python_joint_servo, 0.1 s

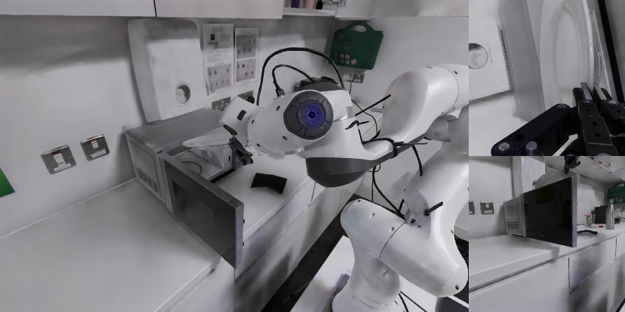R joints 77 -54 -22 -146 -76 94 1, 414 119 334, 78 -34 -52, -48 20 -85, 5. Camera 17 523 626, 60 -62 -51, -72 -70 0
arm.servo_j([1.336, -0.949, -0.389, -2.547, -1.330, 1.647, 0.025])
arm.gripper.move(0.005)

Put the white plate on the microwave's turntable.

arm.servo_j([1.307, -1.015, -0.419, -2.648, -1.434, 1.692, 0.051])
arm.gripper.move(0.000)
